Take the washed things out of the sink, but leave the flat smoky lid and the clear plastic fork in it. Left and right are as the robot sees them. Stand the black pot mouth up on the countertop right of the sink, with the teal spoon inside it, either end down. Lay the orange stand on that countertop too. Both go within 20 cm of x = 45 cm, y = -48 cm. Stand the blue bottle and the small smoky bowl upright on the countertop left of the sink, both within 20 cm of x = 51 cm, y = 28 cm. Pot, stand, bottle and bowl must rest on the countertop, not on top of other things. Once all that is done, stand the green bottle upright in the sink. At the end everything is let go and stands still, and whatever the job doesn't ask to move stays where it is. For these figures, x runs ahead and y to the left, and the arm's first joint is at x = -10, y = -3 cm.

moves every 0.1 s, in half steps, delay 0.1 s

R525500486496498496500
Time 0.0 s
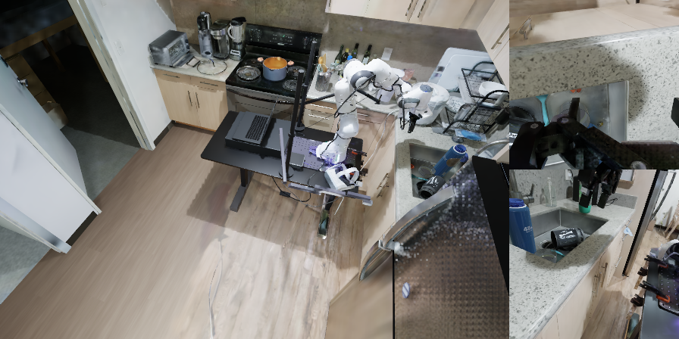C549 R766785586522597510541481589088e640679582

R553500471493496489500
R593502448488492481500
R623504431482490476500
R646508419478486472500
R658510416477484468500
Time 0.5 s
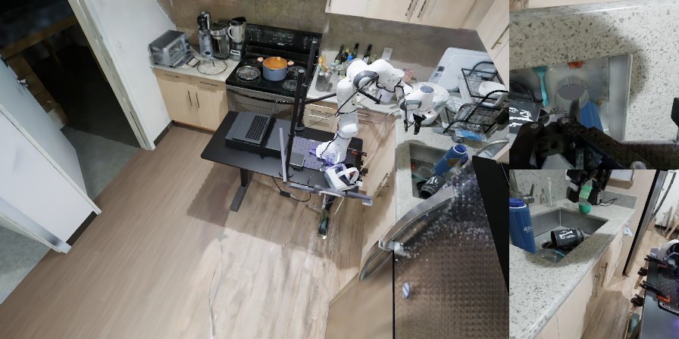C549 R779784578535594503536483592088e648679580

R663514412471480461500
R665514413468478457500
R663514412470480459500
R662514414475482464500
R662510418481486470500
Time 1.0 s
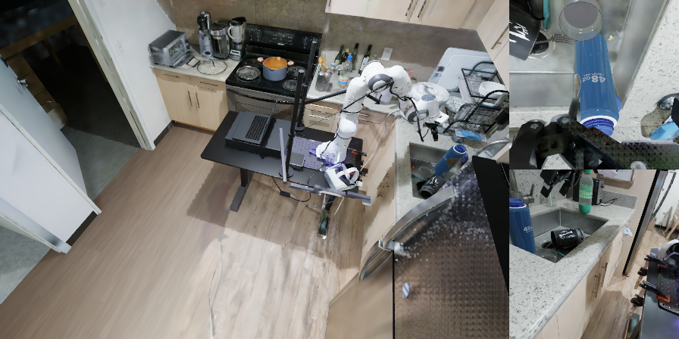C549 R803785563556582492523493597088e667680575

R662508420484490472500
R647506431488492479500
R631506448490492483500
R593504470493494489500
R562500486495496491500
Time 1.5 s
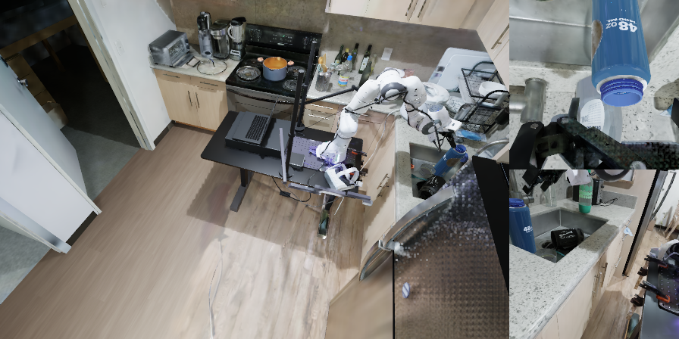C549 R825786550567573489518499598088e686687568

R537496495497496494500
R524494498496496496500
R518492498
R516492497
R512496497
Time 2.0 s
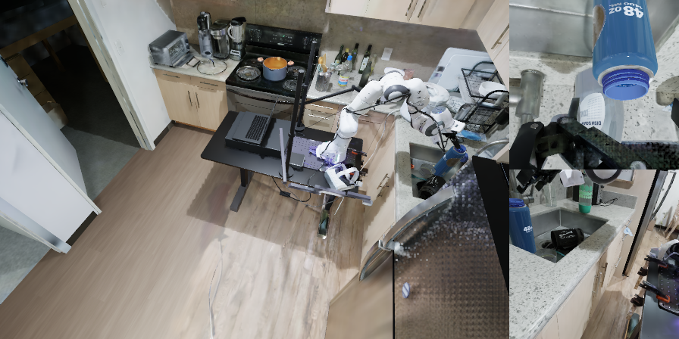C549 R830786549569571489516499599088e691689567

R508500499
R504502498
hold
hold
hold
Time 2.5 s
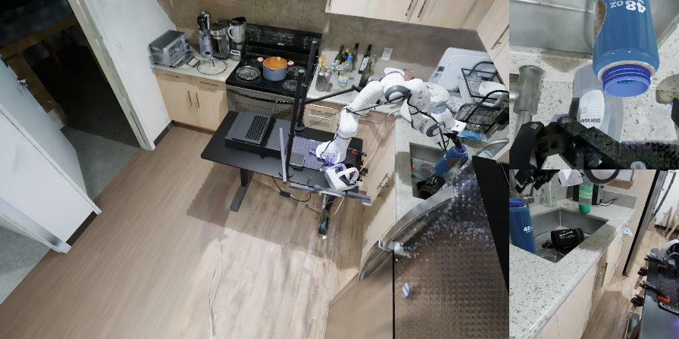C549 R832786548570571489515500599088e692690566

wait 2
R514510505
R529522509
R551540513
R569554514
R572558509
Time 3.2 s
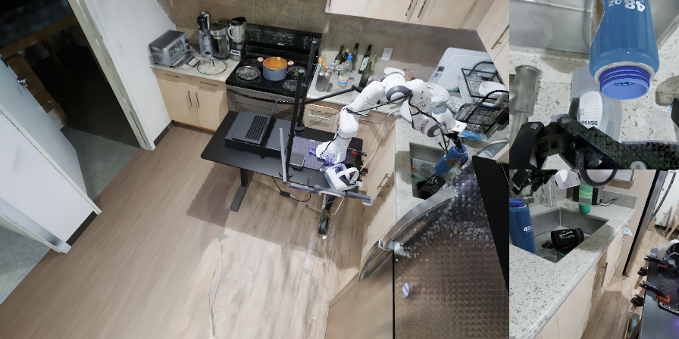C549 R835789550570571489515501599088e695692567

R572558503
R561546496
R549536490
R535520491
R523508494
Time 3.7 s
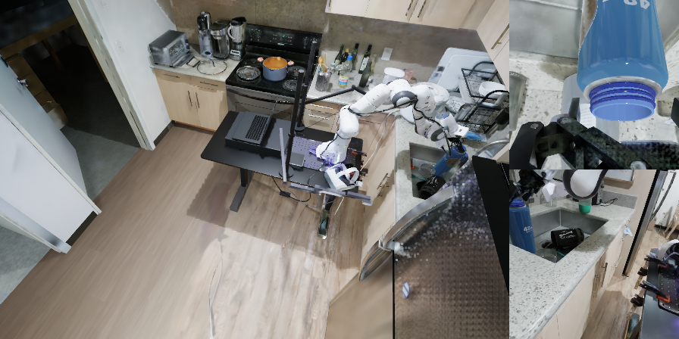C549 R844798551569571489514502599088e705700567

R512500495504504498460
R508498497504504498460
R504498496504504498460
R502500496504504500460
R502500498504504500460
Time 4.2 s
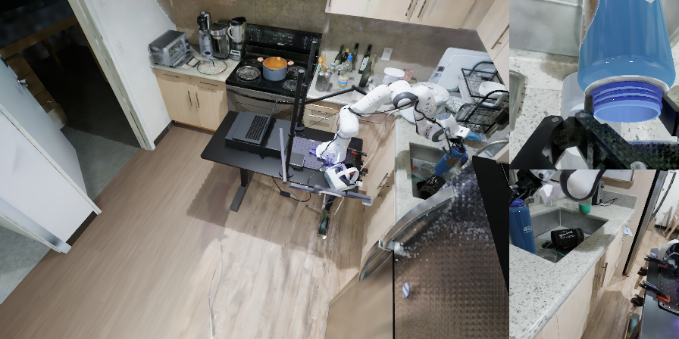C549 R846799550570571489515501599063e707702567

R502500500502504500460
R502500500502502500460
R502500502500500500460
hold
hold
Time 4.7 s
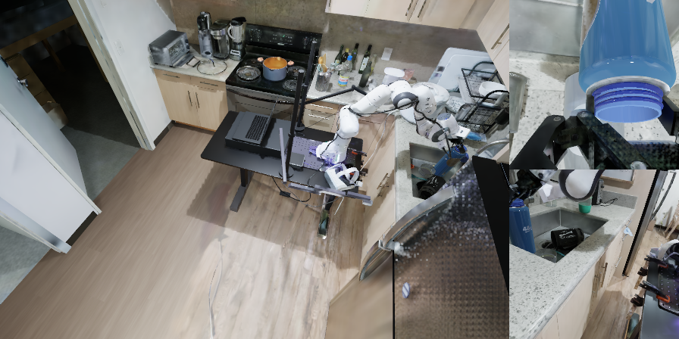C549 R847799550570571489516500599063e707702567

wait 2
R498480502
R498462500
R498442500
R494426495
R491434491
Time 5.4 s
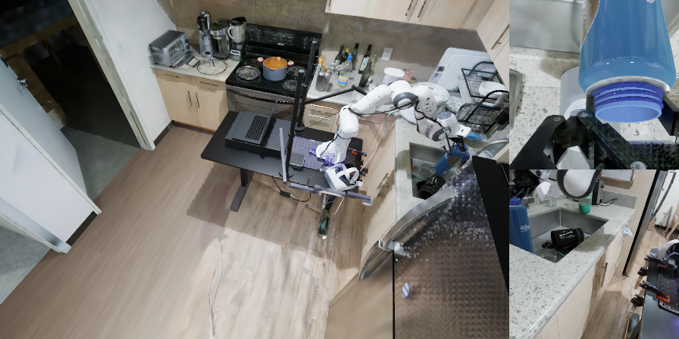C549 R848795551571570490516498599063e707701567

R487450489
R485470491
R483484492
R485488493
R485488493
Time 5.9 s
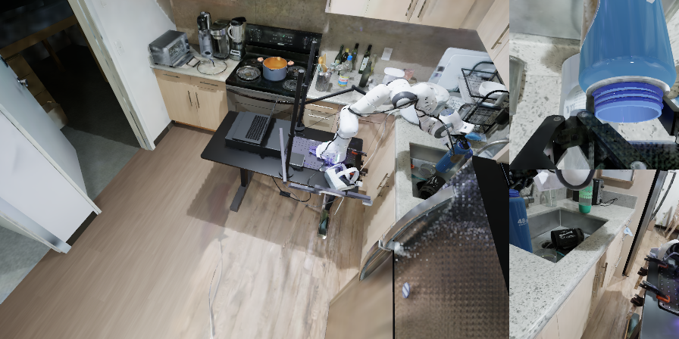C549 R849791551571570489516499599063e704699566

R485486493
R486488495
R488492499
R490498501
R496502504
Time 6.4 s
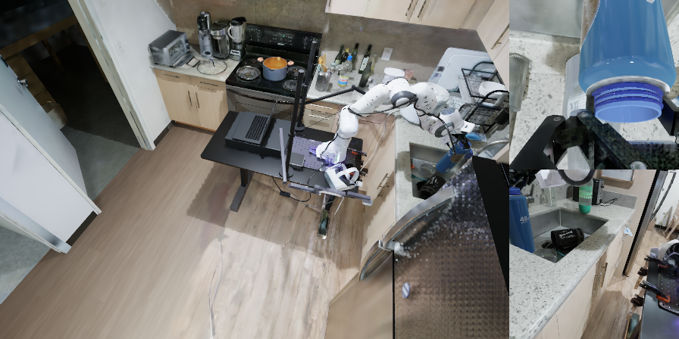C549 R847789550570571489516500599063e703698566

R498504502
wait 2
R504500498
R504498500
R504498500
R504498498
R504498500
R504498500
R510478497
R515458493
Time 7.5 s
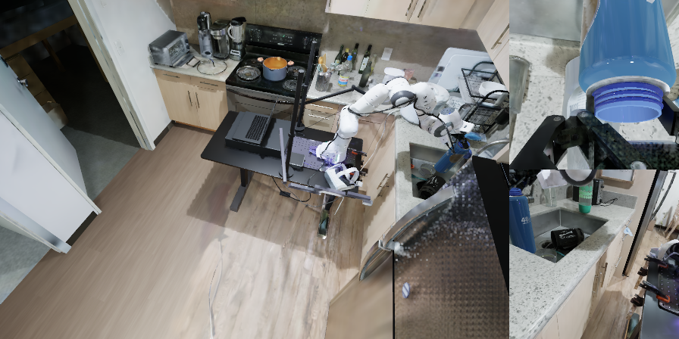C549 R846789550570571489516500599063e702697566

R521416490
R525384486
R521350494
R516332505
R490346547
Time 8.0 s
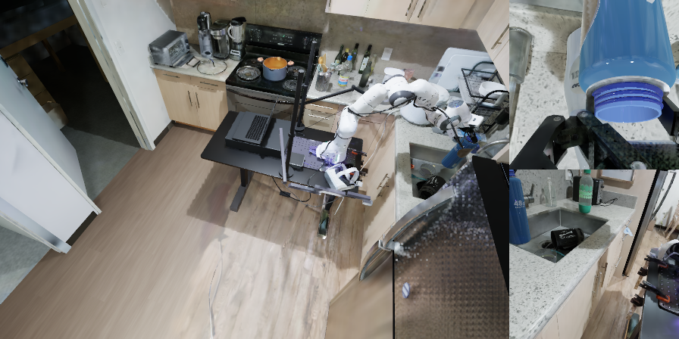C549 R850771549571570489516500599063e697694565

R468368581
R439420619
R417464639
R404500650
R398516647500504504490
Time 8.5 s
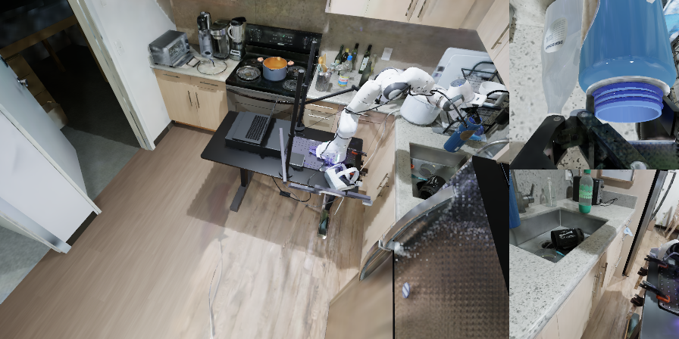C549 R845749568571570491513500599063e686687571

R406520644500506504490
R419516643500506502490
R441514635498508500490
R460514627498506500490
R477526594498506500490
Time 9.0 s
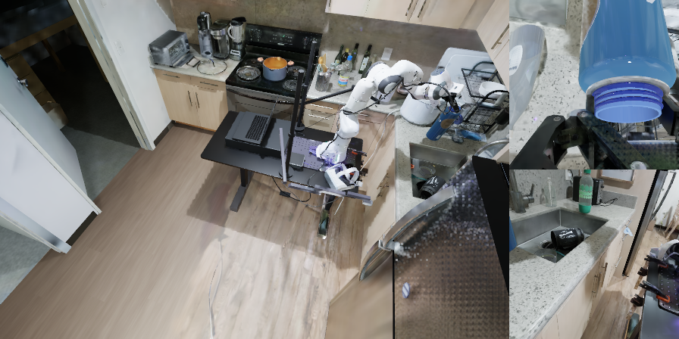C549 R831752600570571491513500599063e677682578

R490536567
R501546532
R507554513
R510544501
R510530499
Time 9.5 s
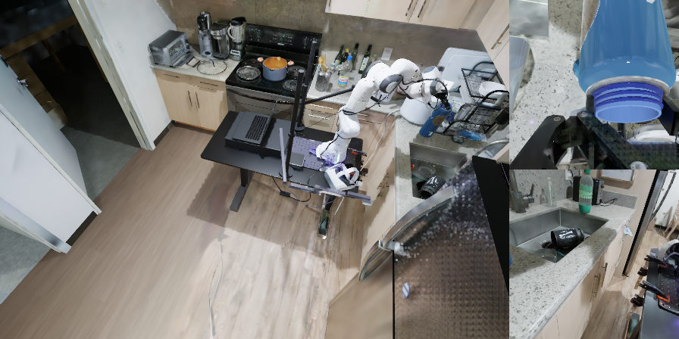C549 R828758611569571489515500599063e677683580

R510514499
R510506499
R510504499
R510504499
R510504501
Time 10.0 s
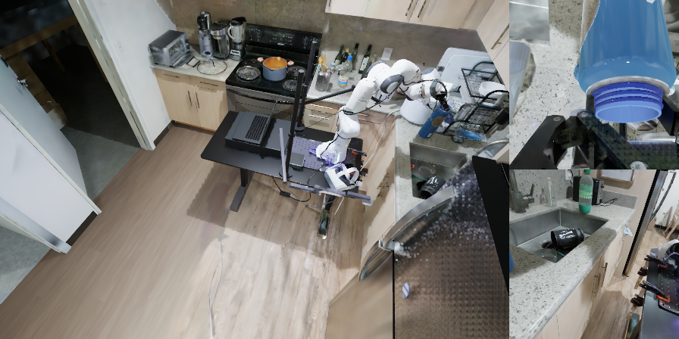C549 R828760611569571488516501599063e679683580

R510504503
R510502505
R508502505
R506502505
R504502504
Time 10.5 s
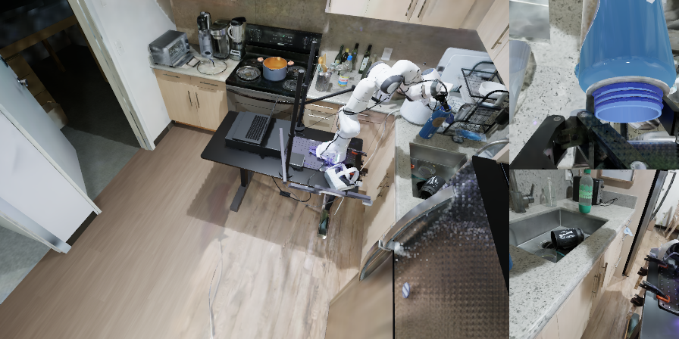C549 R829760611570571488516501599063e679683580

hold
hold
hold
hold
hold
R498502500502500500526
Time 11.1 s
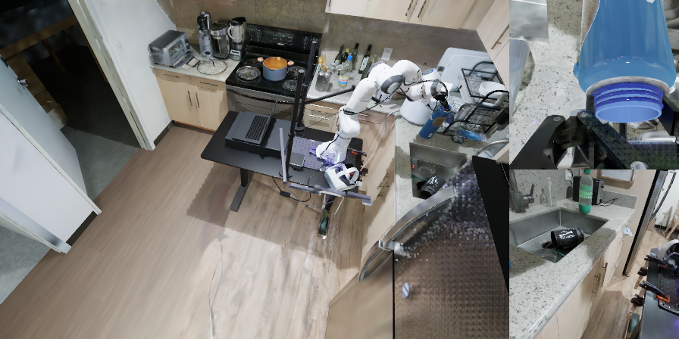C549 R829760611570571489516500599063e680684580

R498502500502500500526
R498502500500500500526
R496502498500500500519
R496502496500500502510
R496502496
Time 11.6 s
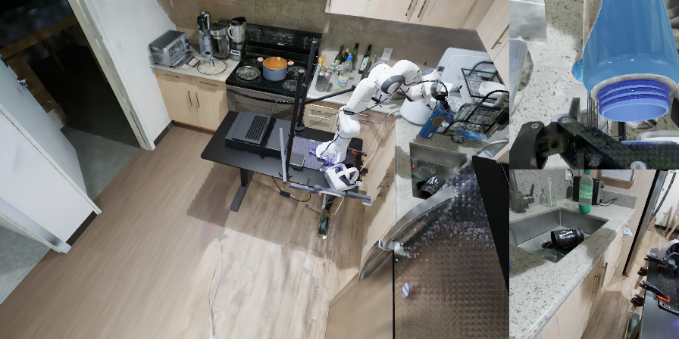C549 R829760612570571489516500599088e680684580

R496502496
R496502498
R496502498
R496502498
R496502498
R496502498
R482484500
R466466503
R441440505
